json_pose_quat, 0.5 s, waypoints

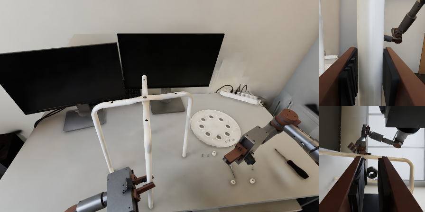R 425 -251 274, -51 86 -1, -2 1 100, 10. L 366 23 225, 26 -93 27, -97 -25 7, 19. Base. Head 0 42. Camera 152 -2 761, 75 -1 -67, 0 -100 1
{"right": {"position": [0.425, -0.251, 0.274], "rotation": [0.181, 0.193, -0.685, -0.678], "gripper": 0.010}, "left": {"position": [0.366, 0.023, 0.225], "rotation": [0.505, 0.494, -0.348, 0.617], "gripper": 0.019}, "base": [0.000, 0.000, 0.000], "head": [0.000, 0.733]}

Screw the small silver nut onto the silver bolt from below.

{"right": {"position": [0.424, -0.257, 0.282], "rotation": [0.168, 0.200, -0.673, -0.692], "gripper": 0.007}, "left": {"rotation": [0.506, 0.493, -0.348, 0.616], "gripper": 0.000}, "base": [0.000, 0.000, 0.001], "head": [0.000, 0.730]}
